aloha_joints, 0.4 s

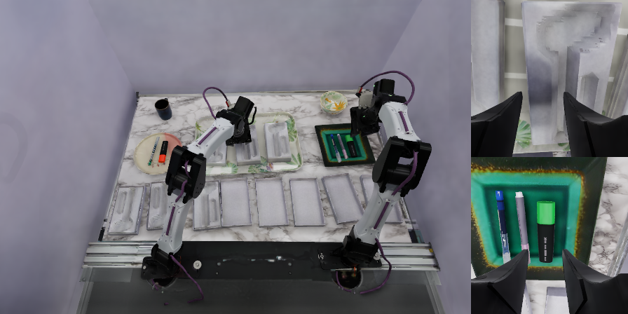R joints -16 119 103 -52 -7 -16, 446 -423 98, 40 1 -92, 2 -100 0, 39. L joints -31 132 116 -48 -11 -33, 462 47 59, 46 -5 -89, 5 -100 8, 49. Camera -151 58 962, 51 1 -86, -4 -100 -3
[-0.537, 2.309, 2.017, -0.830, -0.197, -0.569, 0.58, -0.286, 2.070, 1.804, -0.905, -0.122, -0.284, 0.47]

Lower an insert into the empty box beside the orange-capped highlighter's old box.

[-0.537, 2.310, 1.977, -0.790, -0.197, -0.570, 0.52, -0.286, 2.070, 1.804, -0.905, -0.122, -0.284, 0.47]
